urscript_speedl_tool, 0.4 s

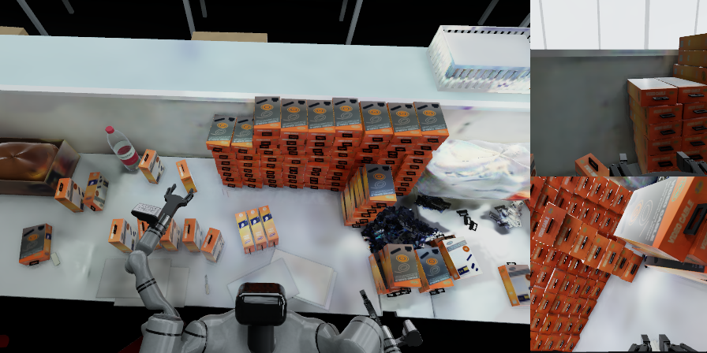R 365 1204 176, -14 47 87, 43 82 -37, 15. L -325 1064 543, 27 26 93, 96 0 -28, 66. Camera 1352, 0 87 49, 100 0 0

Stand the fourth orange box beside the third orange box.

speedl(in_tool([0.222, 0.083, -0.102, 0.33, 0.55, 0.81]), a=5) # right
rq_move(193) # right
speedl(in_tool([0.000, 0.000, 0.000, 0.00, 0.00, 0.00]), a=5) # left
rq_move(0) # left
